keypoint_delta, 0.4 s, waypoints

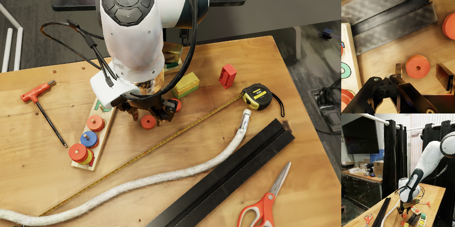R -54 577 281, -1 100 0, 97 1 -24, 50. Camera 601, 0 89 46, 100 0 0

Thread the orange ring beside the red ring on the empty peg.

R500510499495500500504500498
